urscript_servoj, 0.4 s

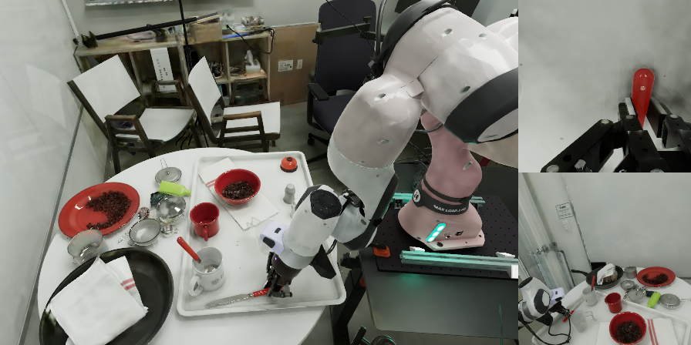R joints 45 42 -25 -143 -32 205 44, 445 196 21, 32 9 -94, -30 95 -1, 15. Camera 444 570 778, 6 -74 -67, -100 -8 0
servoj([0.7860, 0.7305, -0.4343, -2.5011, -0.5640, 3.5782, 0.7661])
rq_move(209)

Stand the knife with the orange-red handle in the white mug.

servoj([0.7559, 0.6276, -0.4259, -2.5372, -0.6185, 3.5173, 0.7797])
rq_move(255)
